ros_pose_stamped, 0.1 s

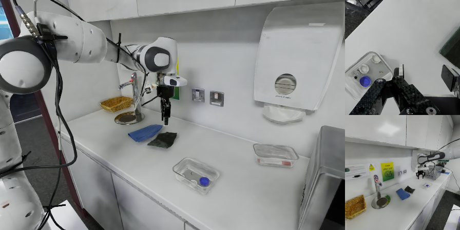R 556 -7 205, -14 -3 -99, 59 80 -10, 60. Camera 48 -543 578, 65 63 -42, 68 -73 -4
pose: {position: {x: 0.5564, y: -0.0066, z: 0.2054}, orientation: {x: -0.316, y: -0.946, z: 0.034, w: 0.062}}
gripper: {position: 0.0604}

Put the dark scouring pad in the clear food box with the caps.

pose: {position: {x: 0.6340, y: 0.0346, z: 0.1679}, orientation: {x: -0.473, y: -0.878, z: 0.053, w: 0.059}}
gripper: {position: 0.0602}
